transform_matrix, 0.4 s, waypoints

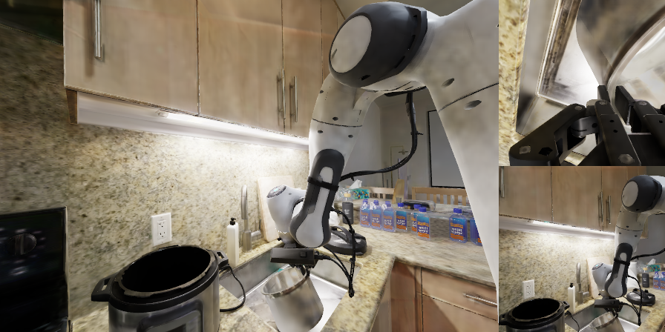R 422 -262 206, -5 -43 -90, 93 30 -19, 11. Camera 110 327 588, 71 -71 1, -71 -71 -2
matrix: -0.354 0.934 -0.048 0.422 0.850 0.300 -0.433 -0.262 -0.390 -0.194 -0.900 0.206; gripper: 0.011

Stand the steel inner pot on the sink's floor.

matrix: -0.349 0.935 -0.062 0.373 0.863 0.295 -0.410 -0.268 -0.365 -0.196 -0.910 0.167; gripper: 0.000
